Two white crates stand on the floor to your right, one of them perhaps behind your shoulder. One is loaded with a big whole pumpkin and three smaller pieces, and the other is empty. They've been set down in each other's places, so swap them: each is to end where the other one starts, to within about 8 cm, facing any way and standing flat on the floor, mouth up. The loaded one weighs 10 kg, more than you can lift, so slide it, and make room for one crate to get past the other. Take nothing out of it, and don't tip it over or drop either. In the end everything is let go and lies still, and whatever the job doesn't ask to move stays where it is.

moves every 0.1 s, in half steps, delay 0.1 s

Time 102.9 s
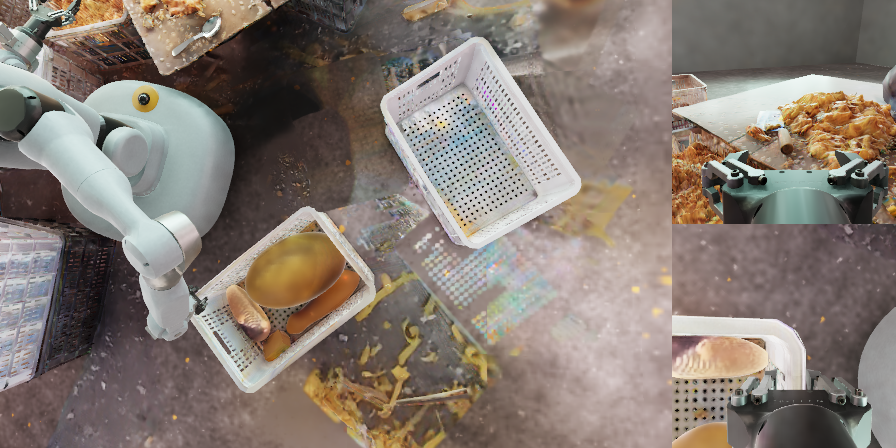C582 R349801203481598508438482577032e400660244 L268752435539528588591499459102e207728283

R549480391481490491500e489490489
R547482399485490491500
R562476374483484489500e485488485
R549480393483488491500e485488485
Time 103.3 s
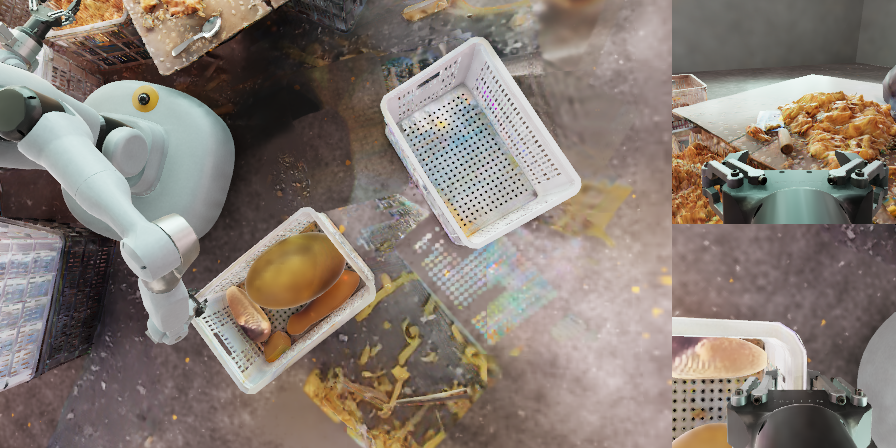C582 R347801202480598507439482577033e399660243 L268752435539528588591499459102e207728283

R566474371483484489500e481484481
R553476392483490489500
R570474371481486487500e485486485
R555478388483490489500
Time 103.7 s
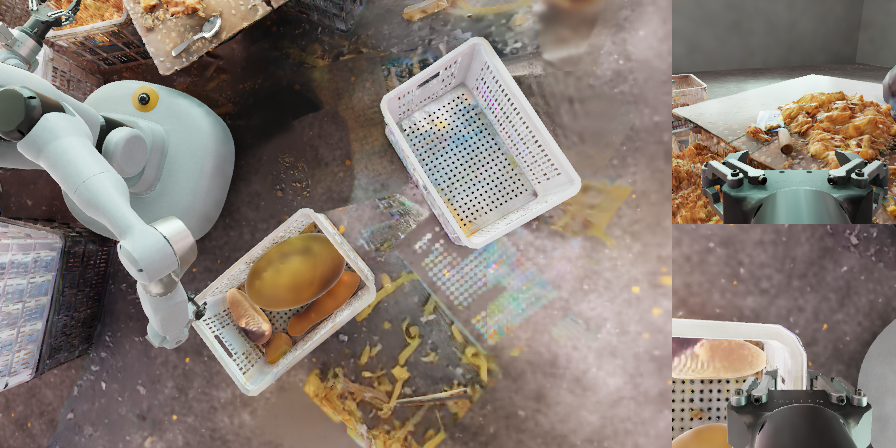C582 R347800199480598509436480574033e398660242 L268752435539528588591499459102e207728283

R570476373479486487500e483484485
R557476390481488489500e485484487
R561478388483490489500
R576478375483488487500e479486481
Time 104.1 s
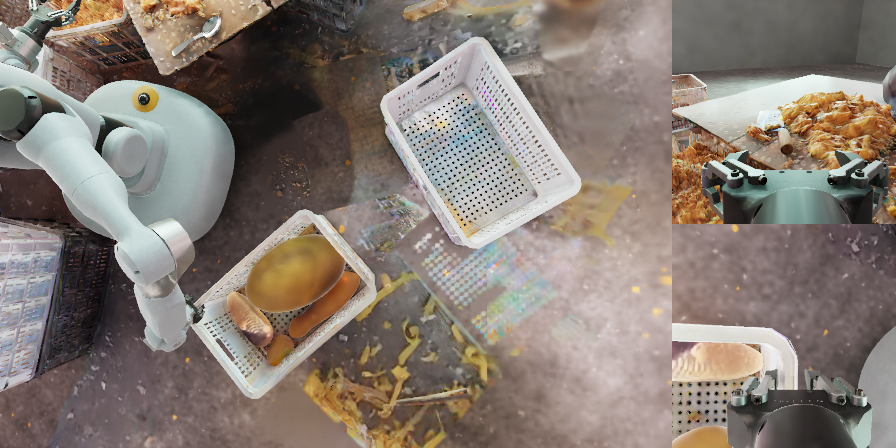C582 R348799194479598508433480572033e397659241 L268752435539528588591499459102e207728283

R561484394483490487500e481488483
R578480377483486485500e477484480
R570480383481490487500e481486483
R567478391483490489500
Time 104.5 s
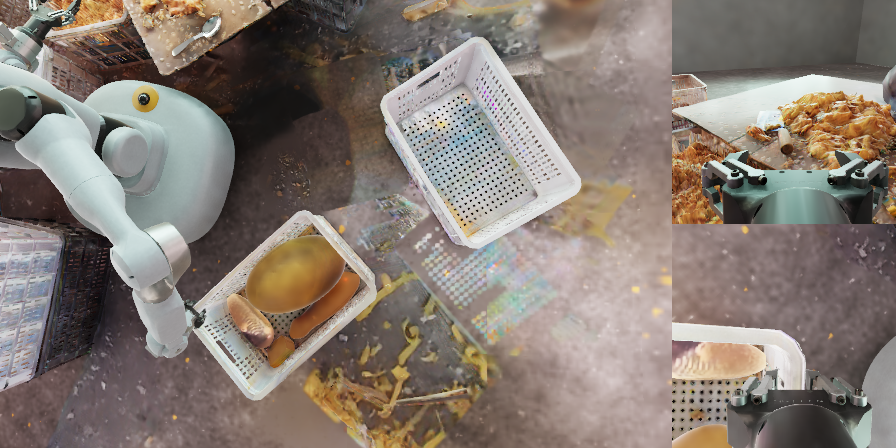C582 R347799193479597507432480571033e395659239 L268752435539528588591499459102e207728283

R584480378481488485500e481486483
R569484399483490487500e481486485
R583488396483488485500e481486483
R570486407485492485500
